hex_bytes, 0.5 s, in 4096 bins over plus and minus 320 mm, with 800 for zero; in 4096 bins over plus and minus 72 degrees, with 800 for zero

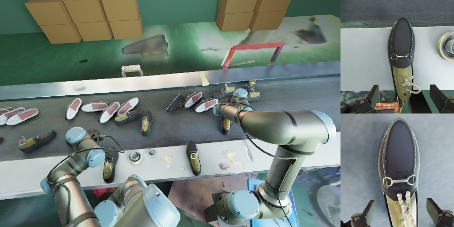R 427 952 672, 0 100 0, 94 0 -35, 88. L -428 838 313, 0 100 0, 100 0 8, 87. Camera 978, -2 78 63, 100 3 0

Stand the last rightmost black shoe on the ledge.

80080089880080080000080080080080080080000A
